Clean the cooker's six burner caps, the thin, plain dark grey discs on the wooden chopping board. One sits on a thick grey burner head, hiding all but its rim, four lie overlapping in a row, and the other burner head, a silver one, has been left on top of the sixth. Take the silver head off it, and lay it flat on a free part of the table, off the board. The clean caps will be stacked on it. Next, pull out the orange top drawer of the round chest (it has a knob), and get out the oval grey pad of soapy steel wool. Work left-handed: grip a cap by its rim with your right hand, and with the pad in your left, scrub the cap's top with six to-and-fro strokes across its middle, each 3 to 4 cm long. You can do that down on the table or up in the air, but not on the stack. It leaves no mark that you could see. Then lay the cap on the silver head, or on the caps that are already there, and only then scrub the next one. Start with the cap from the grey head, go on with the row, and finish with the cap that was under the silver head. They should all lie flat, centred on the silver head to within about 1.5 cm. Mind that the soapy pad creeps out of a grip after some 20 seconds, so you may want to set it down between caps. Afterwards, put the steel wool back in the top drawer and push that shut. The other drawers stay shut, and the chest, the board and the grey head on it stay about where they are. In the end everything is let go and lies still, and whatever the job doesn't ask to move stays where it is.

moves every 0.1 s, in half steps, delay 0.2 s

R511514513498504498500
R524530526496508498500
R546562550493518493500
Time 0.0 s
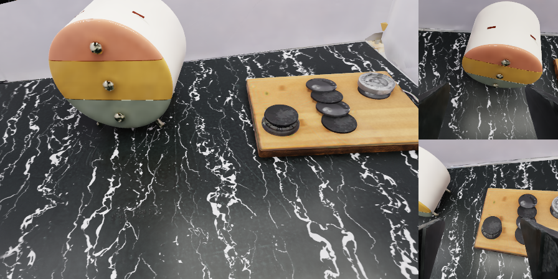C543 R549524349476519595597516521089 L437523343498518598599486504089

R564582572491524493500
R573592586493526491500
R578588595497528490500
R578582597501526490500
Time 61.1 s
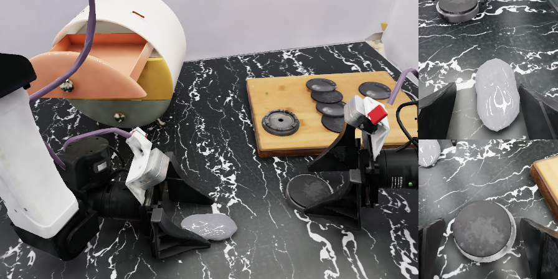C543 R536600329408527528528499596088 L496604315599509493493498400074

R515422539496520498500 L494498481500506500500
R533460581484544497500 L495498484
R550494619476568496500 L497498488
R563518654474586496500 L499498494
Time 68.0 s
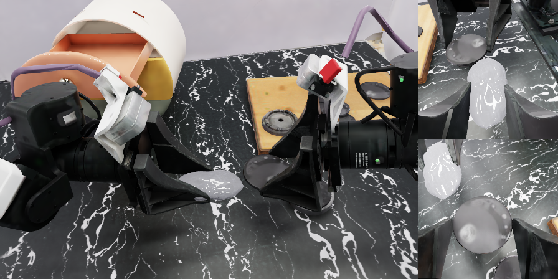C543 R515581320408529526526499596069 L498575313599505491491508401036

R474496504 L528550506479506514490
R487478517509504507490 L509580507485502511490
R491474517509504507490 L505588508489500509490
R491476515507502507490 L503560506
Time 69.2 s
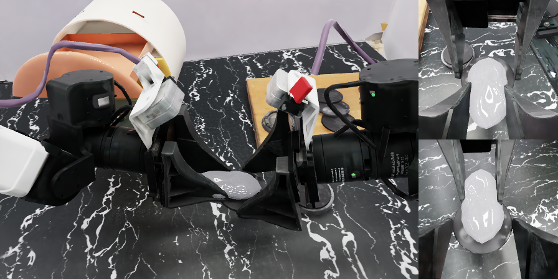C543 R507581315406528517518498598069 L504579314598510486486498401036

R500502496 L498510500
R500500496 L498508500
R498500496 L498506500
R498500496 L498506500
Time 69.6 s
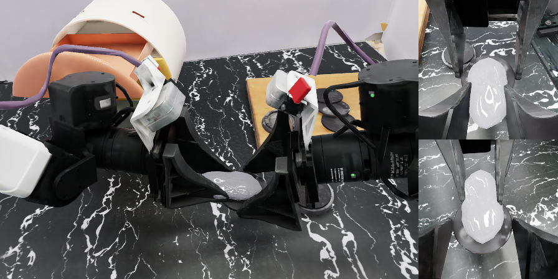C543 R508582315406529518518498598069 L504579314598510486486499401036

L498504500
L498504500
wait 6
R500496500
R500496500
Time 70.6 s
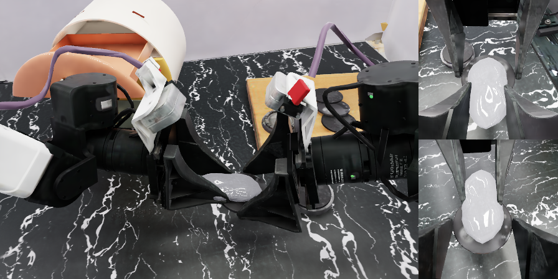C543 R508582315406529517518499598069 L504580314598511485486498401036

R500494500
R500496500
R500494500
R500496500
R500494502
R500496502
R500496500 L533496495502508498490
R498494500 L563494489504518496490
R498494500 L571500490504520498490
R496488504 L567504490504518498490
R495488508 L502500500500500500490
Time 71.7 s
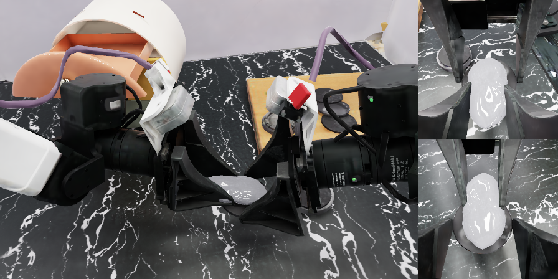C543 R508584314406530516517500599069 L508581313598511481481498402036

R497488510 L449496512498484500490
R497488510 L433488514500480500490
R497490510 L429484510502480498490
R497492510 L492490499502498498490
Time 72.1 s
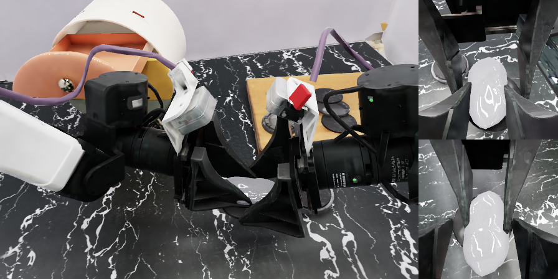C543 R508583313406529515516500599069 L510580312597511479479499402036

R499496508 L552498484502516498490
R501500506 L570506482500520500490
R501498506 L569510486500520500490
R499494508 L504504496498502500490
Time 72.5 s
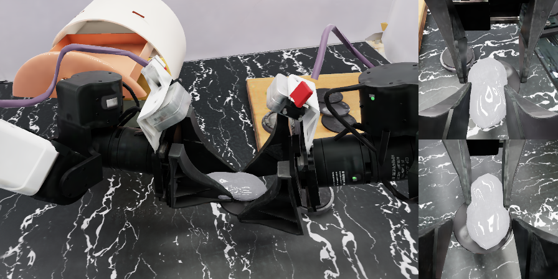C543 R508583314405528515516500599069 L508580314598511482482499402036

R497492508 L447498510498484502490
R498490506 L431490510500480500490
R499494506 L429484508500480500490
L492494497498498500490
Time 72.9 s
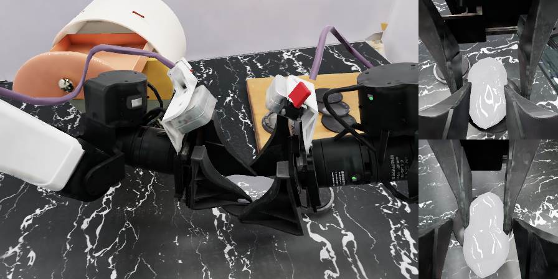C543 R508583314406529516516500599069 L510580313597510480479500402036

R502506498 L550504484498516500490
R502510496 L566514479496520502490
R502508494 L568518482496520502490
R500502496 L503512492496502502490
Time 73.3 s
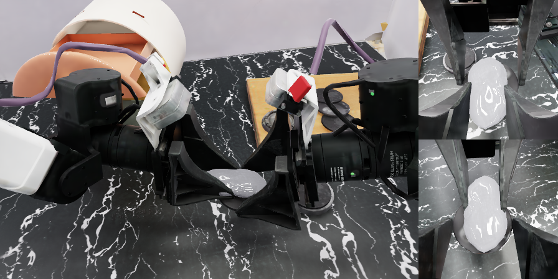C543 R507581315406528517518498598069 L508579314598510483482501402036

L449506506494486503490
R498498496 L431496508496482502490
L429490504496480502490
R500504496 L488500495496498502490
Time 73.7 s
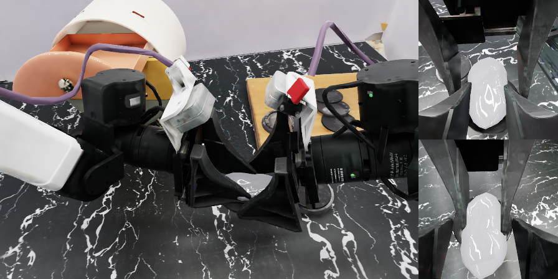C543 R508582315406529518518499598069 L511579313597510480480502402036

R503510492 L546508480496516502490
R505514492494498496490 L566518479494522503490
R502510494 L568522482494520503490
R500504496 L503512492494502503490
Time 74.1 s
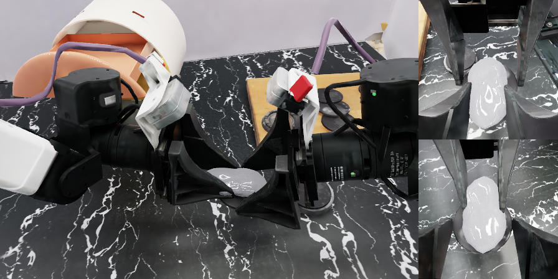C543 R507581315406527518518497598069 L508578314598510483482502402036

L445504505494486503490
R498496500 L429494508496480502490
R498496502 L427488506498480500490
L492494495498498500490
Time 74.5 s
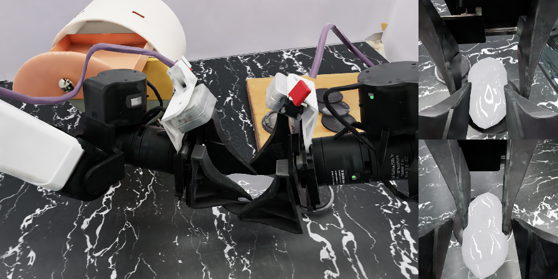C543 R508582314406529517517499599069 L510580313597510480480501402036

L550500482500516500490
L570506482500522500490
L570512484498522500490
L504508496496502502490
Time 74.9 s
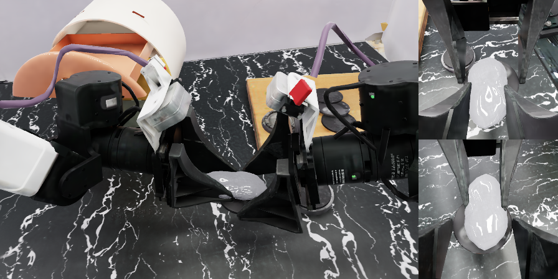C543 R508582314406528516517499599069 L508579314598510483482500402036

R498494504 L445502507496486502490
R498492506 L429490510498480500490
R498492506 L427484508500480500490
R498494506 L492490497500500498490
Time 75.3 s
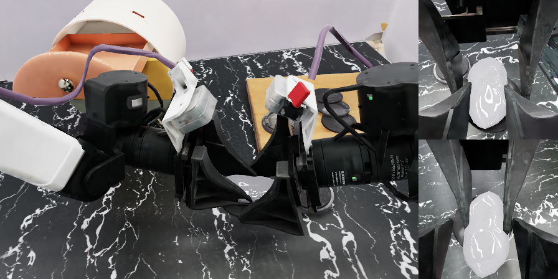C543 R508583314406530516517500599069 L510580313597511480480500402036

L552498482500518500490
R504506500 L570510480498522500490
L570514482498522502490
L503510492496502502490
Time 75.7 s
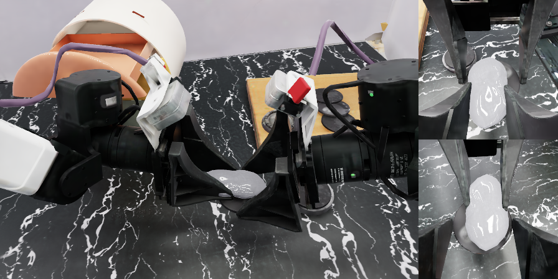C543 R507582315406529516517499599069 L508579314598510483483501402036

L445504505496486502490
L433500506496482502490
L436498503494484501490
L462502501494490501490
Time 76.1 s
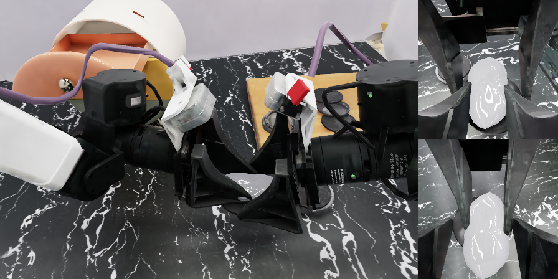C543 R507582314406529516517500599069 L510579313597510480480501402036

R500504498 L480506494494496503490
R500506496 L487508493494498503490
R502506496 L489506493494498501490
R502506498 L489506493494500501490
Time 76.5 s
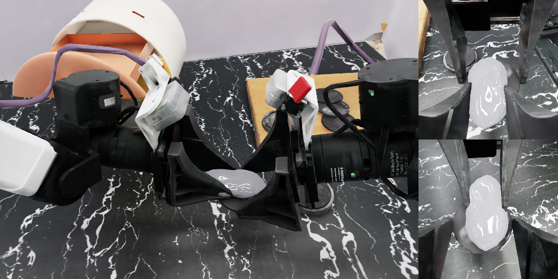C543 R507581315405528516517498599069 L506579314598510485485501401036

R502506498 L489506493
R502506498 L489506493
R502506498 L491506491
R502506498 L493506491
R502506498 L495506492
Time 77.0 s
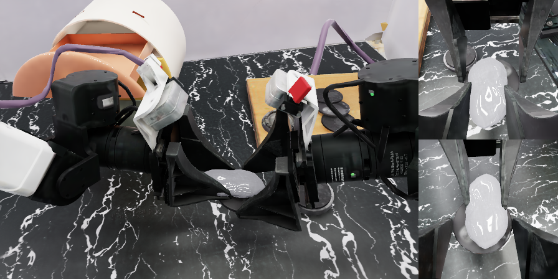C543 R507581315405528516517498599069 L505579315598510486485501401036

R502504498 L495506494
R502504498 L495504494
R500512498 L495492494
R500520498 L497480494
R500528498 L492472495
R502538500 L492464497
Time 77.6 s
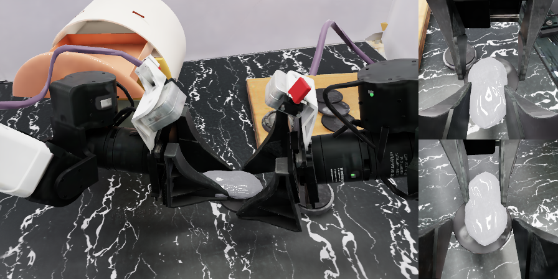C543 R507582315405528516516498599069 L504579314598510486486500401036

R529536510498504498490 L479468506504496496490
R557536519494508496490 L469470513509490493490
R596538532493510493490 L464494519513488491490
R619540538491512493490 L468518519515488489490
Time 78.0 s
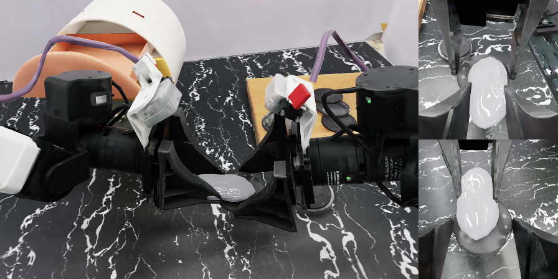C543 R507583317405525517517496598069 L501579314598513488489492401036

R628540535490508495490 L487552517515494489490
R627548521485504493490 L501576516519500490490
R595562498480496494490 L512570519523502488490
R563568485476490496490 L516552523531504485490
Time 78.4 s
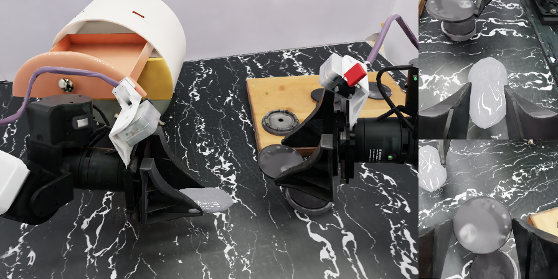C543 R526583330408523532531490595069 L494589314599515495497486401036

R529576470476486500490 L518524530538504483490
R511580465476488500490 L517514532538504481490
R501574464480490502490 L516500527531502487490
R499572466484494503490 L512498525523498492490
